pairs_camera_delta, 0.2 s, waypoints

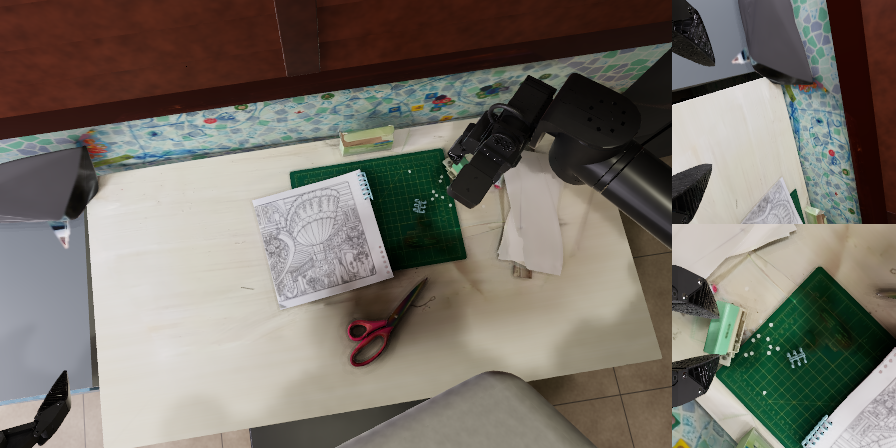R 234 -98 988, -6 19 98, -82 -57 6, 37. L -415 188 774, 16 -63 76, 98 20 -3, 92. Camera 1022, 0 -23 -97

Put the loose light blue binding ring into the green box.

R: position x=-10 y=+7 z=-4 rotation rx=+4.2 ry=-6.4 rz=-18.0 grip=-1
